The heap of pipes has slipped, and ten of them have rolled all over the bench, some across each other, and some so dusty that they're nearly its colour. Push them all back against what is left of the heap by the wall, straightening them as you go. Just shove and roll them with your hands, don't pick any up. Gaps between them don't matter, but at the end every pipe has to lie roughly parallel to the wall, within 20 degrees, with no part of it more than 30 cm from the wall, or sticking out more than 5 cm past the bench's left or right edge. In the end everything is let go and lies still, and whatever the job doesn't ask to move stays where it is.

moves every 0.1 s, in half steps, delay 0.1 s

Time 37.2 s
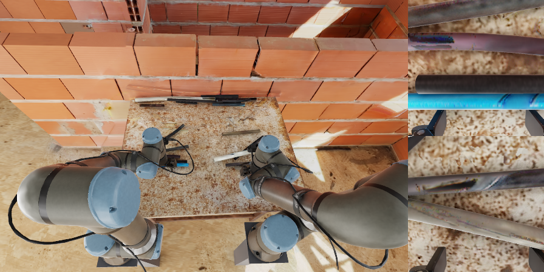C556 R563759360500600500600500504088 L448759370500600500600500505088

R497498574 L496500562
R497500574 L496500562
R497498576 L496500564
R497500576 L496500562
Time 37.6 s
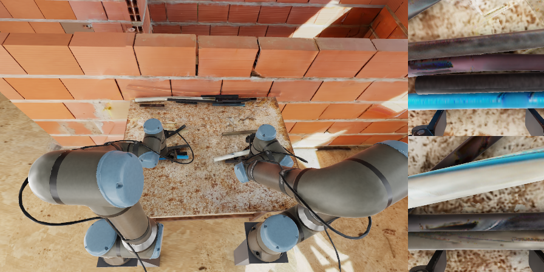C556 R563759373500600500600500504088 L448759381500600500600500505088

R497498576 L496500564
R497500574 L494500563
R497498574 L494500563
R499500574 L494500563
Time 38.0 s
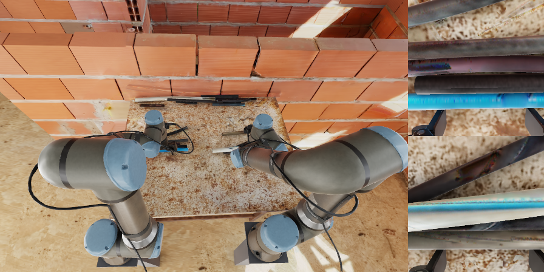C556 R562759387500600500600500504088 L447759392500600500600500505088

R499500574 L496502562
R499500574 L496500564
R497500574 L496500562
R499500574 L494500563
